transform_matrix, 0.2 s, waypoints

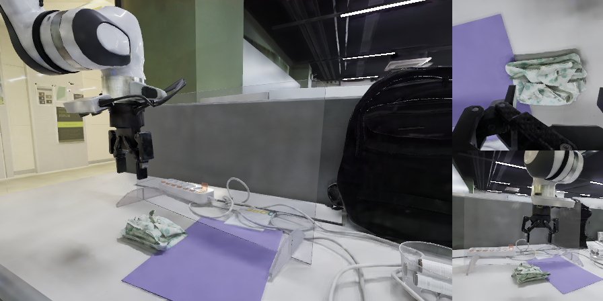R 436 86 180, 3 0 -100, 20 98 1, 88. Camera 86 -335 303, 89 45 -12, 45 -89 1
matrix: -0.978 0.204 0.035 0.436 0.204 0.979 -0.001 0.086 -0.034 0.006 -0.999 0.180; gripper: 0.088

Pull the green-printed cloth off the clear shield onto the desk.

matrix: -0.980 0.196 0.040 0.430 0.196 0.981 -0.004 0.084 -0.040 0.004 -0.999 0.183
